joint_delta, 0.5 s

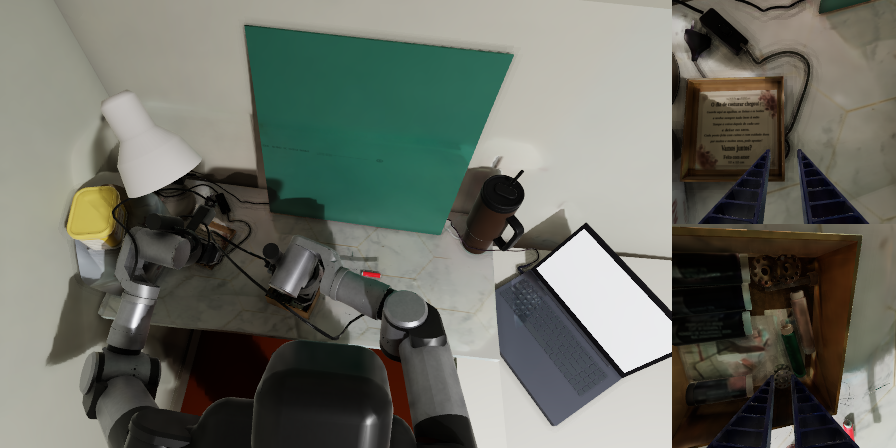R joints -87 -10 72 -57 -63 81 -93, 443 40 23, 22 -3 -97, 93 -30 22, 18. L joints -34 42 1 -89 46 84 97, 506 320 71, 47 -16 -87, -32 -95 1, 28. Camera 7 -36 1162, 49 3 -87, 9 -100 2

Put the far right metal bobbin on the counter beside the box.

R467484507475460517513482 L500500500500500500500499
